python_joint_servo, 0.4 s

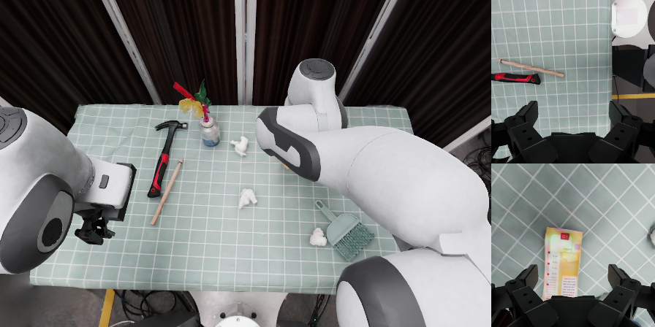R joints 5 25 7 -112 -2 136 103, 606 -124 114, -1 2 -100, -70 71 2, 85. L joints -1 -40 1 -153 1 111 45, 327 253 301, -3 0 -100, -100 0 3, 85. Camera 206 -22 896, 39 3 -92, 8 -100 1
right.servo_j([0.085, 0.436, 0.118, -1.947, -0.039, 2.371, 1.803])
right.gripper.move(0.085)
left.servo_j([-0.010, -0.704, 0.013, -2.673, 0.013, 1.946, 0.789])
left.gripper.move(0.085)

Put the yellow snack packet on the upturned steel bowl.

right.servo_j([0.132, 0.601, 0.083, -1.795, -0.063, 2.391, 1.908])
